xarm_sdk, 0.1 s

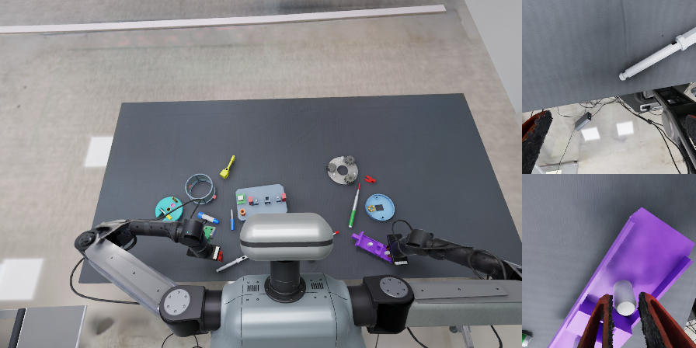R 167 -431 65, 1 0 -100, -100 -1 -1, 14. L 161 254 128, -18 -6 -98, -20 -98 9, 92. Camera 23 44 1189, 40 1 -92, -3 -100 -2
right.set_servo_cartesian([166.6, -430.9, 64.8, -179.4, 0.1, -89.5])
right.set_gripper_position(133)
left.set_servo_cartesian([161.0, 254.0, 127.6, 174.6, 9.6, -12.5])
left.set_gripper_position(850)

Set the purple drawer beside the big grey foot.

right.set_servo_cartesian([170.9, -426.5, 66.1, -179.3, 0.6, -87.6])
right.set_gripper_position(0)
